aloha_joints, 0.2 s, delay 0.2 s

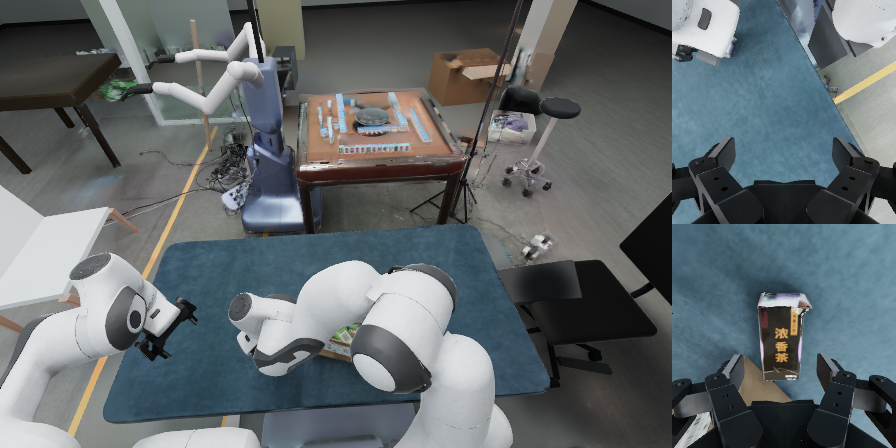R joints 23 16 29 -131 -33 136 -94, 338 121 94, 14 -21 -97, 81 58 -1, 64. L joints 1 -53 21 -156 12 104 87, 264 360 318, 1 -10 -99, -86 50 -6, 85. Camera -89 -46 1090, 68 -1 -73, -5 -100 -3
[0.019, -0.921, 0.373, -2.726, 0.203, 1.820, 1.514, 1.00, 0.396, 0.286, 0.505, -2.295, -0.574, 2.381, -1.634, 0.75]

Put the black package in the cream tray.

[0.019, -0.921, 0.373, -2.726, 0.203, 1.820, 1.514, 1.00, 0.414, 0.366, 0.455, -2.293, -0.663, 2.441, -1.576, 0.75]
